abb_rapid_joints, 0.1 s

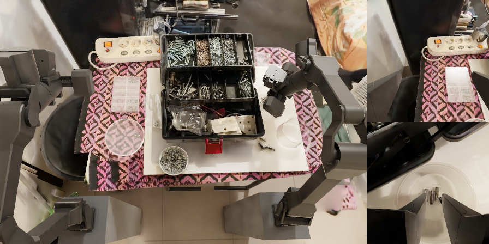R joints -6 108 81 -55 -18 -64, 381 -292 51, 16 30 -94, 86 -51 -1, 18. L joints 0 69 73 -44 1 1, 349 308 257, 77 -1 -64, -2 -100 0, 86. Camera -20 15 848, 36 -2 -93, -2 -100 1
T_ROB_R: MoveAbsJ [-5.7,107.6,80.6,-55.1,-18.3,-63.7], vmax, fine, tool0;
T_ROB_R: g_MoveTo 18.4;
T_ROB_L: MoveAbsJ [0.5,69.0,73.3,-43.9,1.1,0.9], vmax, fine, tool0;
T_ROB_L: g_MoveTo 86.0;

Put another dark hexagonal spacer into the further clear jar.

T_ROB_R: MoveAbsJ [-8.0,96.0,73.3,-57.2,-19.0,-58.5], vmax, fine, tool0;
T_ROB_R: g_MoveTo 19.3;
